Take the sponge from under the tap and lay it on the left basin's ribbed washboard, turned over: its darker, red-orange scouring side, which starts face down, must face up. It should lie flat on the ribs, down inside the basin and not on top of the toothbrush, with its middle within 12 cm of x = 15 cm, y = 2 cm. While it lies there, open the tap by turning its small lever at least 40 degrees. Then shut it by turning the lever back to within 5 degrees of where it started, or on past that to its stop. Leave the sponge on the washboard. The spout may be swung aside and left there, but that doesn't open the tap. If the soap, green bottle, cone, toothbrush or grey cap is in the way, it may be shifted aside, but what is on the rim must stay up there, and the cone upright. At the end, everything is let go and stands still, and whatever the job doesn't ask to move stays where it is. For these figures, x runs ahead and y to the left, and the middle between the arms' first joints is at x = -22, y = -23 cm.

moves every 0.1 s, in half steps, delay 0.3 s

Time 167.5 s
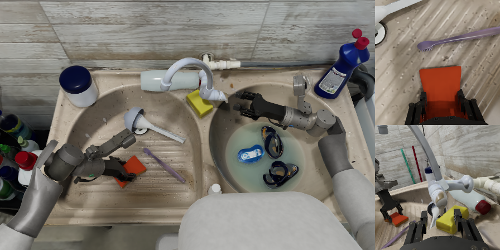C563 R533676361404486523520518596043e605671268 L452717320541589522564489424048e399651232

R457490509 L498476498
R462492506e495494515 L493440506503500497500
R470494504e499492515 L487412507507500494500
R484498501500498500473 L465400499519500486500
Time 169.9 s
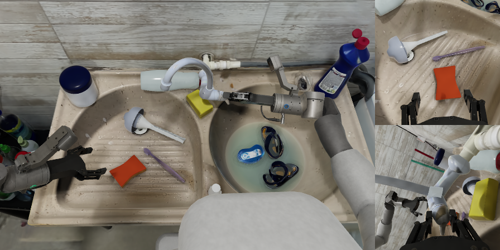C563 R524674364401499513505589545028e605664278 L437683317560567543562494422072e400641208

hold
R498500498508500500490
R498500498516502501490
R498500498535506499490
R498500498549508498490
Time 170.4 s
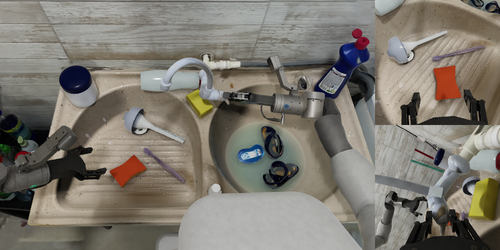C563 R524674364401499514505587549028e605665277 L437683317560567543562494422072e399640208

R498500498554510496490
R498500498554510496490
R498500498555510498490
R498500498557510498490
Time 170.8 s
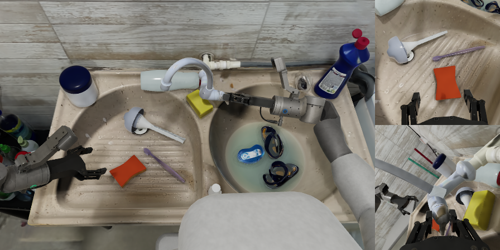C563 R524674364402495518511564576028e606666274 L437683317560567543562494422072e399640208

R498500500555510498490
R498500500551510499490
R498500500535508499490
R498500500522506499490
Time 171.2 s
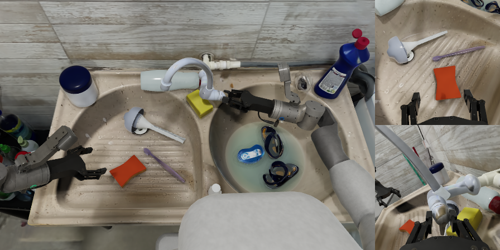C563 R524674363403489521517532593028e606668272 L437683317560567543562494422072e399640208

R498500500510504500490
hold
hold
hold
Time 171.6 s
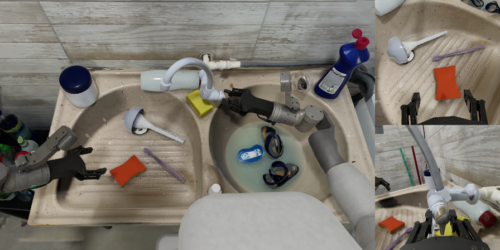C563 R524674363404486523521513597028e605669271 L437683317560567543562494422072e399640208

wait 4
R498500502500500500528
R498500502500500500528
R512502497500500502520
R529504494
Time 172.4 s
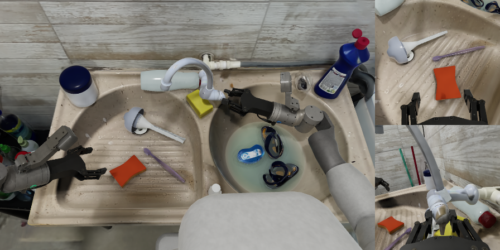C563 R524674363404486523521513597034e605669271 L437683317560567543562494422072e399640208

R563512487
R586518482
R575518486e541484483
R551512491e533484491
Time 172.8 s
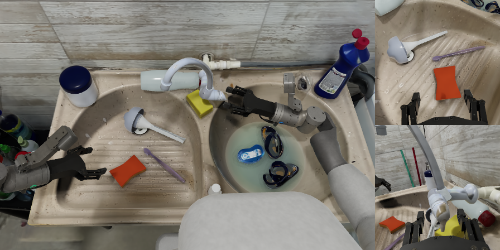C563 R529674362404484522520513597054e607669270 L437683317560567543562494422072e399640208

R521510493
R508504498
hold
hold
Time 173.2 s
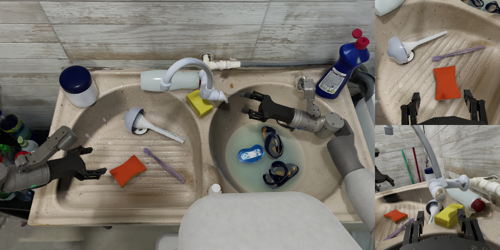C563 R540676359404485523521514597054e613667267 L437683317560567543562494422072e399640208

hold
hold
hold
hold
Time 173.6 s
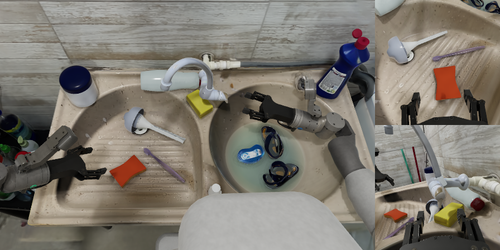C563 R540676359404485523521514597054e613667267 L437683317560567543562494422072e399640208

hold
hold
hold
hold
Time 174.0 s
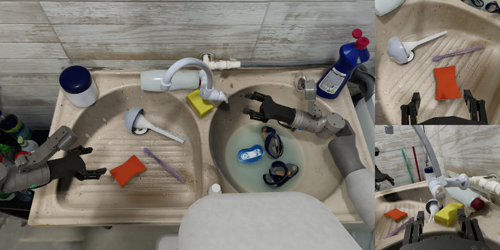C563 R540677359404485523521513597054e613667267 L437683317560567543562494422072e399640208

hold
hold
hold
hold
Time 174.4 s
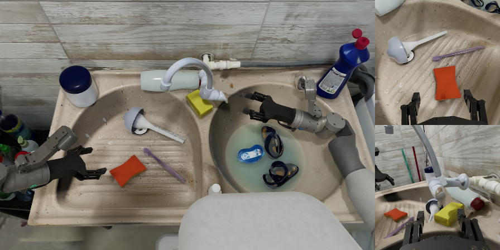C563 R540677359404485523521513597054e613667267 L437683317560567543562494422072e399640208

done
